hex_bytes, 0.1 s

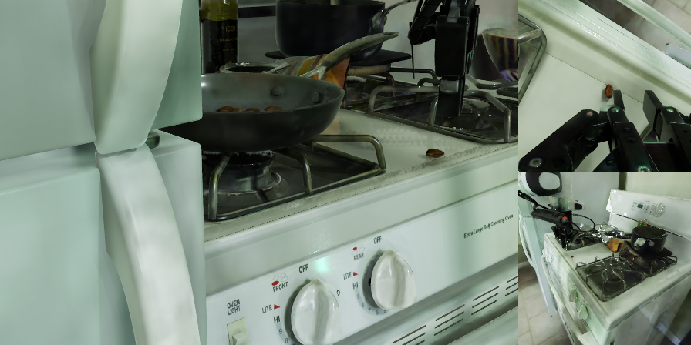R 192 144 685, -3 100 -2, -36 -3 -93, 27. Camera 209, 0 30 95, 100 0 0

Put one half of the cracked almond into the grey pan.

7FB7EF82480980C7E4B05
